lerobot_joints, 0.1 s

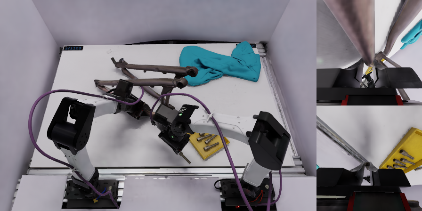R joints 59 97 68 -53 -4 11, 137 -37 75, 2 17 -99, 75 -65 -10, 17. L joints -21 103 53 -11 17 -75, 335 89 28, 34 -44 -83, 66 -52 54, 28. Camera -176 24 953, 51 1 -86, 0 -100 -2
{"right_j1.pos": 59.3, "right_j2.pos": 96.6, "right_j3.pos": 68.2, "right_j4.pos": -52.8, "right_j5.pos": -4.3, "right_j6.pos": 11.4, "right_grip.pos": 20, "left_j1.pos": -21.1, "left_j2.pos": 103.2, "left_j3.pos": 53.1, "left_j4.pos": -10.7, "left_j5.pos": 16.7, "left_j6.pos": -75.2, "left_grip.pos": 33}

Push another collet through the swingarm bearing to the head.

{"right_j1.pos": 62.2, "right_j2.pos": 99.4, "right_j3.pos": 74.2, "right_j4.pos": -55.7, "right_j5.pos": -0.9, "right_j6.pos": -2.2, "right_grip.pos": 0, "left_j1.pos": -20.6, "left_j2.pos": 103.5, "left_j3.pos": 53.9, "left_j4.pos": -11.2, "left_j5.pos": 16.6, "left_j6.pos": -74.9, "left_grip.pos": 0}
